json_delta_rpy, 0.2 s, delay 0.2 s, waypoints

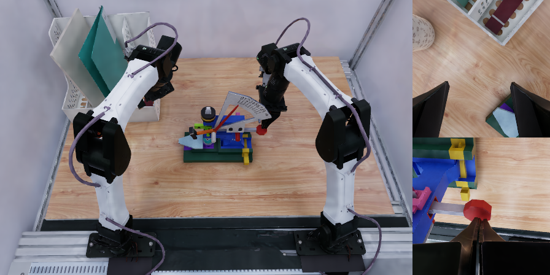R 336 -133 146, -1 14 -99, -2 -99 -14, 0. L 403 232 194, 42 45 -79, 63 -77 -10, 69. Camera -200 51 920, 53 0 -85, -1 -100 -1

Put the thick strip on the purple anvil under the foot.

{"right": {"position": {"x": -0.2, "y": 0.6, "z": 0.1}, "rotation": {"roll": 0.1, "pitch": -0.2, "yaw": 0.1}}, "left": {"position": {"x": -26.7, "y": 44.1, "z": 13.6}, "rotation": {"roll": 11.3, "pitch": -10.0, "yaw": 21.8}}}
